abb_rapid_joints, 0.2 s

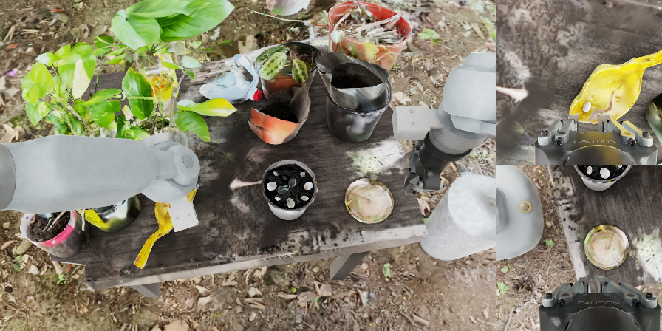R joints -95 -66 41 100 73 -18 -47, 448 -256 187, 0 0 -100, 99 -11 0, 14. L joints 120 65 -58 -103 3 5 37, 514 202 57, 32 11 -94, -33 94 -1, 28. Camera 144 27 882, 46 3 -89, 0 -100 -3
T_ROB_R: MoveAbsJ [-95.1,-66.3,40.6,100.5,72.8,-17.6,-46.5], vmax, fine, tool0;
T_ROB_R: g_MoveTo 14.1;
T_ROB_L: MoveAbsJ [119.9,64.7,-58.5,-103.4,2.9,4.5,36.9], vmax, fine, tool0;
T_ROB_L: g_MoveTo 27.7;

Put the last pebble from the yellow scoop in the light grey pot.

T_ROB_L: MoveAbsJ [120.9,65.0,-58.3,-102.9,3.4,5.0,36.4], vmax, fine, tool0;
T_ROB_L: g_MoveTo 28.2;
